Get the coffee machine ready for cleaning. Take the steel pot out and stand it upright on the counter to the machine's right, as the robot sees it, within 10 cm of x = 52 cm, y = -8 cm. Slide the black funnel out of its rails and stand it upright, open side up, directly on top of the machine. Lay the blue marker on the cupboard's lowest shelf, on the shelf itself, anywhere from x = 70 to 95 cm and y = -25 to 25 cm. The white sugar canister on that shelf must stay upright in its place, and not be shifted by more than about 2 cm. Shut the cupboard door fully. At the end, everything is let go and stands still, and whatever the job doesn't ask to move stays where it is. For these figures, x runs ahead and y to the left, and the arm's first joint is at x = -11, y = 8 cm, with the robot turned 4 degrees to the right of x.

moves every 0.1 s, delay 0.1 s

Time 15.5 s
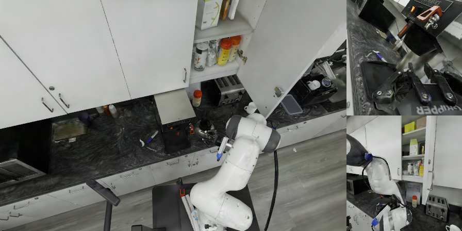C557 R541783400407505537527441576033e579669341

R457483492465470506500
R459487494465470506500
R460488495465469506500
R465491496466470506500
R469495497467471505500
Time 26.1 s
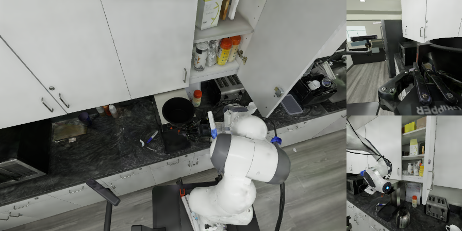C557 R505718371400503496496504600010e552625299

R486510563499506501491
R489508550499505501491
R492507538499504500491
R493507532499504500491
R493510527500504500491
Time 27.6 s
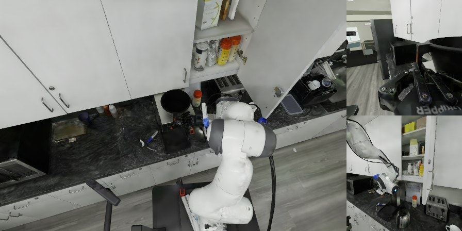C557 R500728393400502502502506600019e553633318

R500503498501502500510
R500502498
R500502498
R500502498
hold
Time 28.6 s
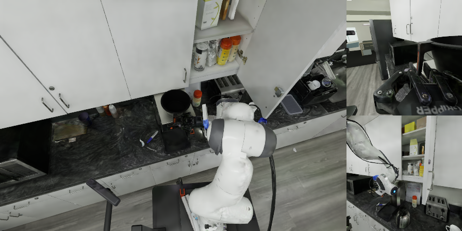C557 R500729392400501504504505600030e553633318

hold
hold
hold
hold
hold
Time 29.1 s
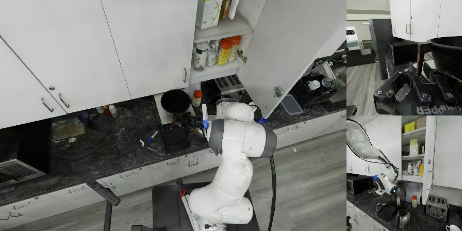C557 R500729392400502504504505600030e553633317

hold
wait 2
R511499500
R522498500
R534497498
R541495495501499499500
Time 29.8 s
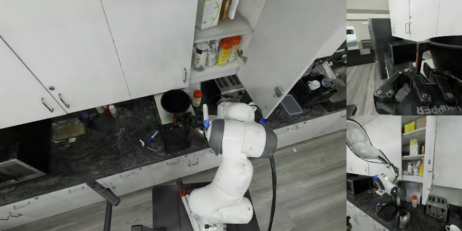C557 R503730393400503506506505600030e554632316

R539491488503497496500
R534488483505495492500
R526485474509493485500
R521483465512492478500
R518484456516492471500
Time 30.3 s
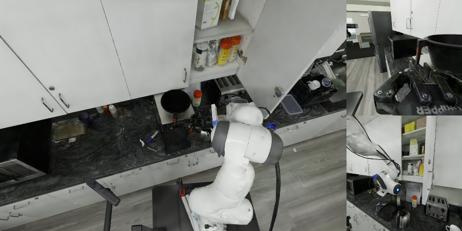C557 R516728388401515503503499600030e554629307

R516484449518492466500
R507490447519492466500
R497497448518491466500
R481511453516490468500
R471522458513489470500
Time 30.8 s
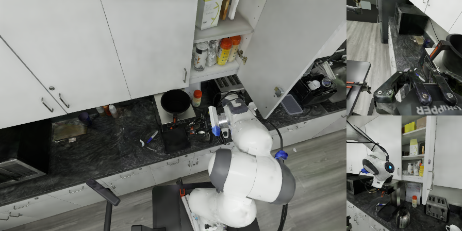C557 R519724375413549502491480598030e548621282

R456536464511488472509
R446545469509487473509
R439552472507487474513
R434554476507487475505
R431555479507487476509
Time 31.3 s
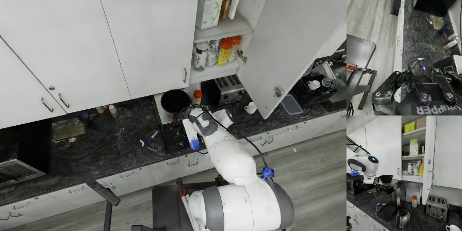C557 R498739363437578499466473590044e540622266

R429555481506486477500
R429557486506486477509
R427560491505486478505
R433557499504487480508
R437553506502489484500
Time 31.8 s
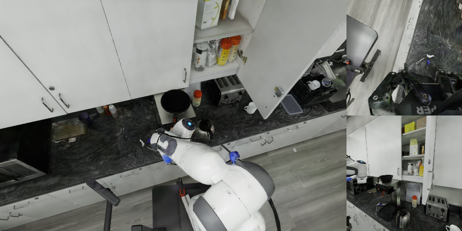C557 R476757356466594502444478580054e534622275

R445547512500491488506
R452543515499493491500
R457542517499494492500
R460541519500495492500
R461548526501495489500
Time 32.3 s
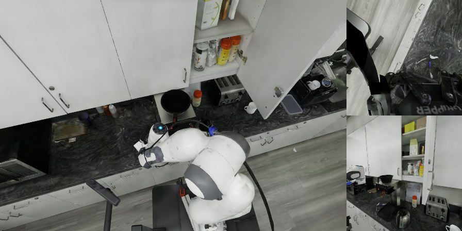C557 R462770360482598505434484573060e527626297

R461554534503494486500
R463564548504494483500
R467573560505494481500
R476577572506494479500
R482579581507495478500
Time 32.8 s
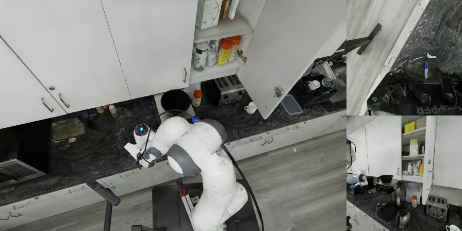C557 R451786374497599512427490567060e514639315

R487578586508495478500
R489577588508495478500
R491575585508495478500
R492573582509496479500
R496572573508496482500
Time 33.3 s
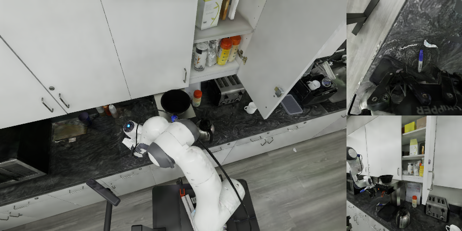C557 R448805398516597520423499564060e497660326

R501571565507496484500
R510571555505497487500
R518571548503497489500
R520563538501497492500
R520555530500497493500
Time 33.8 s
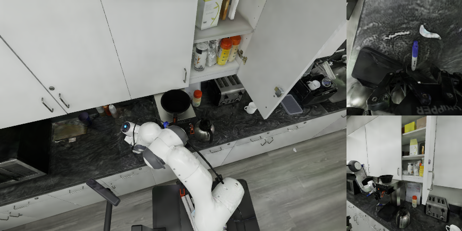C557 R448825417527592528422503563060e489685333

R516540521499497494500
R513527514499497495500
R510518509499497495500
R510514506498498495500
R510513504498498495500
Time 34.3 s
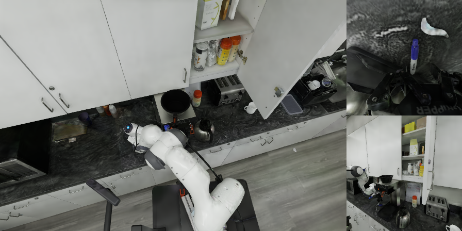C557 R450833422527592529422503563060e490697336

R512514503498498495500
R509514503498498496500
R506510502
R501505502
hold
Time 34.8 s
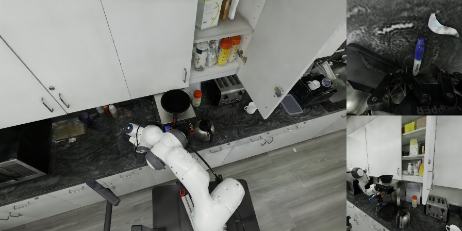C557 R453837423531591528421508561060e490700336

R497497500
R498497499
R500498498
R501499497
R502499498
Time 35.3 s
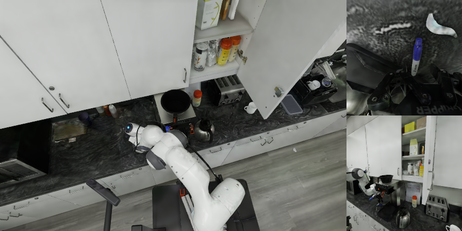C557 R452837424531591528421508561060e491701337

R502499498
R502499498
R502499498
R502499498
R503500499496500504500
R503500500492500508500
R504501503485500516500
R504500506480500522500
R503499508480500524500
R502499509482500523500
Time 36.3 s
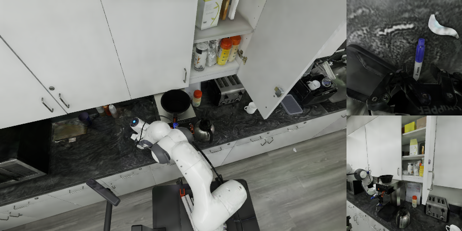C557 R455838424517598512420507560060e499701343

R497507506488500517491
R494515503492500512491
R506523509496501507487
R511530511498502504495
R512528512499502503500
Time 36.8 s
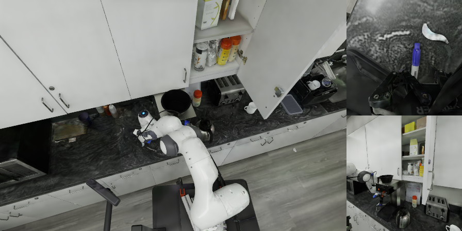C557 R452840422503600500418502557045e508703349

R511525513500503503500
R504519511500502503500
R498514510501502503500
R497510509501502503500
R498508509501502503500
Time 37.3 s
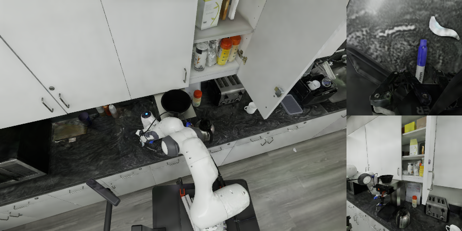C557 R455844423503600499418503558045e510706349

R498509509501502502460
R498509509501502502460
R498509509501502502460
R498509509501502502468
R499509509501502502477
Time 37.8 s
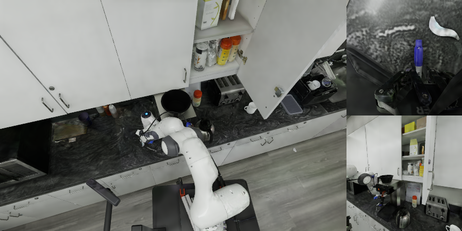C557 R455844423503600499419503558020e510707349

R499508508501501502481e500512499
R499508508501501502481
R499508508501501502481
R500508508
R500508508
R500500500500500500490
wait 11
R494494496502500499490
R487489491503500498490
R480483486505500496490
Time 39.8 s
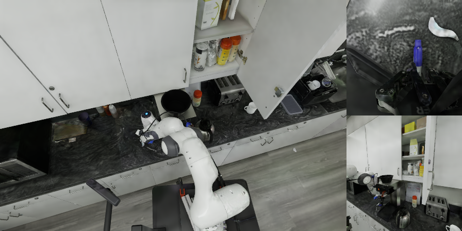C557 R454844423502600499418503557020e508706349

R475476483507500495490
R476471481508501494490
R479468481509501493490
R486469482508501493490
R491471484508502493490
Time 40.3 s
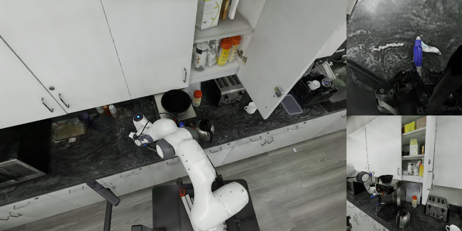C557 R442838418506600505418502557020e502702345

R499478488506502495490
R505483492505502496490
R509488496504502497490
R510490498503501498490
R508490498503501498490
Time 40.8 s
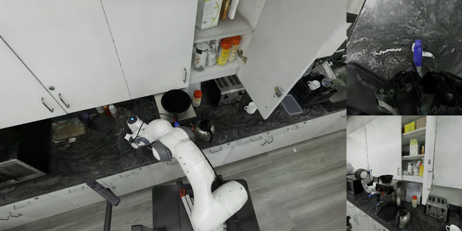C557 R440835415509599508418503557019e498698343

R507490497503501498490
R506491495
R506496492
R505501490
R505505492
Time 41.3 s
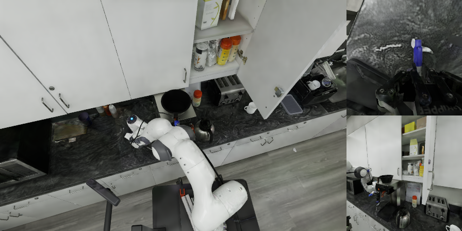C557 R441831416510599511419502558019e498694342

R503505495
R501504499
R499502501
R498501502
R498500502
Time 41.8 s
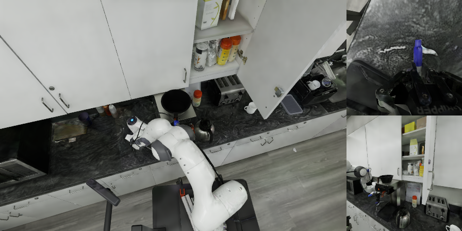C557 R442832414511599510419503558019e498693342

R498501502
R498501502
R498501502
R498501502
R498501502
R498501502
R498501501
R499502501
R499502500
R499502500
R499502500
R499490495499501501490
R499478490
R498455480499502502490
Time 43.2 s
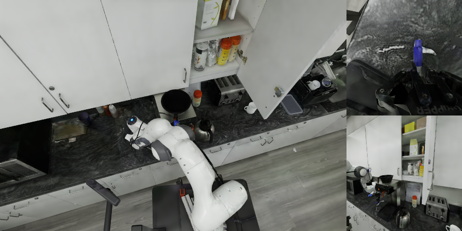C557 R441831415511599511419502558019e498690341

R500433471498504502490
R503414461498505502490
R507403454497506502490
R511399448496506502490
R516400445496507502490
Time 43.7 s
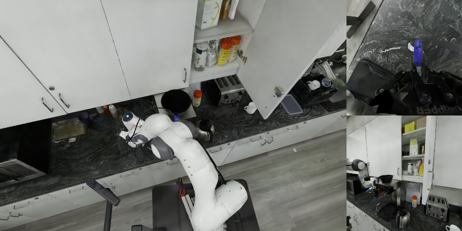C557 R435811410507599512420498560019e500676338

R519402443496507501490
R520404443496507501490
R520405443496507501490
R520406444496507501490
R521407447496507501490
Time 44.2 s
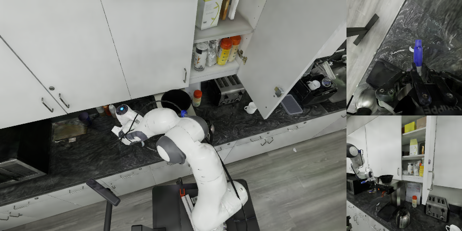C557 R433773395502600509424496565019e509648324

R523408449497507501490
R528408455498507501490
R533409460499508502490
R542410468500508502490
R548412474500508503490
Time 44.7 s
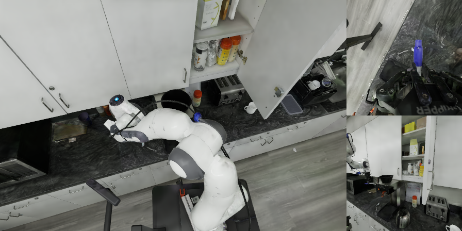C557 R435743385500600508429494570019e519632308

R557417483501508503490
R563422490502508503490
R570429499503508503490
R573435505503508503490
R576442511504507504490
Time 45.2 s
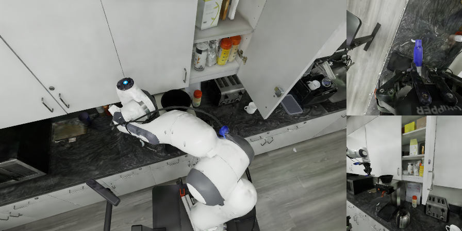C557 R454708386497599514438487578019e532623288

R577448515504507504490
R578454519504507504490
R578459522504507504490
R577466526504506505490
R576472529504506505490
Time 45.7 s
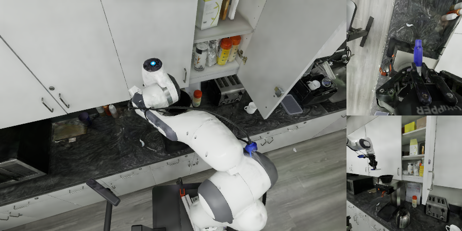C557 R479690398495597522447479582019e540621278

R575480535504506506490
R573486540505505506490
R570494548506505507490
R567500552506504506490
R564510557506504506490
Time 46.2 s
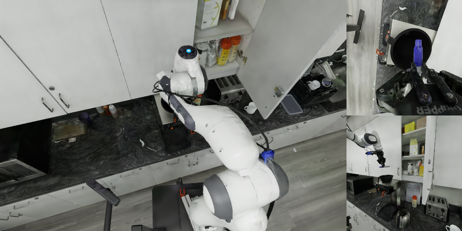C557 R512683414493595530456470585019e544621279

R561517561505503506490
R560523565505503506490
R560525567505503506490
R560525568506503506490
R560524568506503505490
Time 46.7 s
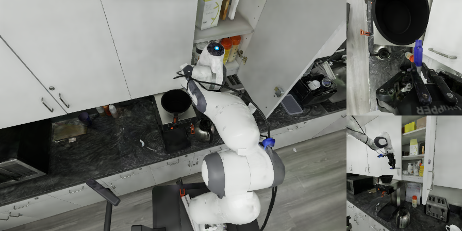C557 R536690436490592537463462585019e545623292

R561524569506503505490
R562523569506504505490
R563523571507504505490
R564523572507504505490
R561522569507503504490
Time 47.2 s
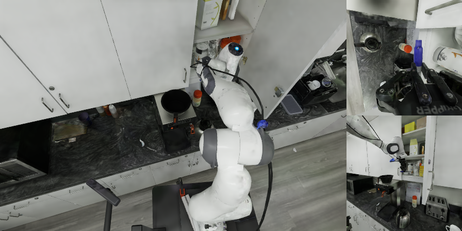C557 R559700458487589544471454584019e547630312

R558520566507503504490
R546515556506502503490
R535510546505501503490
R520504531504500502490
R508499519503500502490
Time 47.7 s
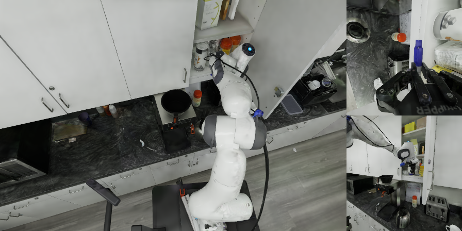C557 R577707475488586549475449583019e551640327

R502496510502499502490
R500494505502499502490
R500495503
R501496501
R501498500
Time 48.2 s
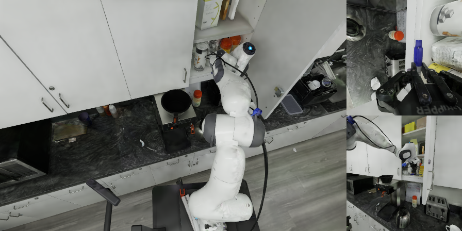C557 R577706477487585551475448582019e551642330

hold
hold
hold
hold
hold
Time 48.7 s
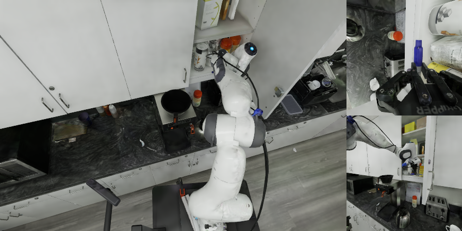C557 R577706477486585551475447581019e552642330

hold
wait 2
R498501510
R495503520
R492505530
R491507536
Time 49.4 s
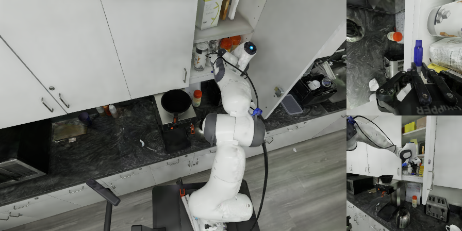C557 R576706480485585551474447581019e552645333

R493508534
R495507529499503500490
R498507523499503500490
R500507518499504500490
R501509513499504500490
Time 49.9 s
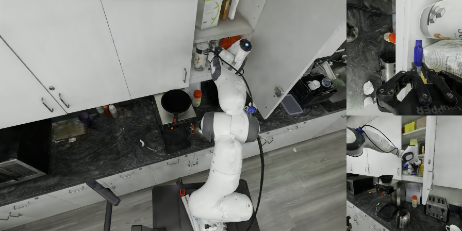C557 R573709488484585550473447581019e552652339

R502511509499504500490
R502508506500503500490
R502504504500503500490
R502500504500503500514
R501499504500503500511
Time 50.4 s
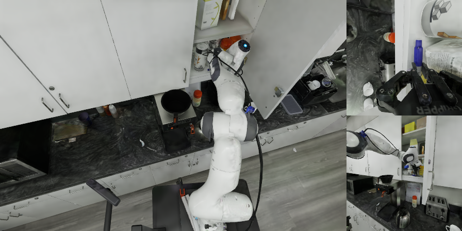C557 R573712490484585550474448581019e553655342

R501499504500503500511
R501500503500503500500
R501501502
R501501501
hold
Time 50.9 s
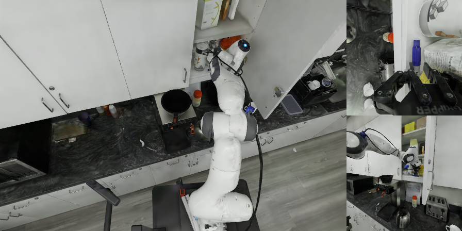C557 R573712491484585550476448582030e553655342

hold
hold
hold
hold
hold
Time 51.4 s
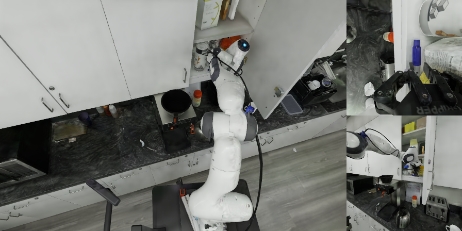C557 R573712491485585550476448582030e553656342

hold
hold
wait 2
R501494495
R503487491
R504480486
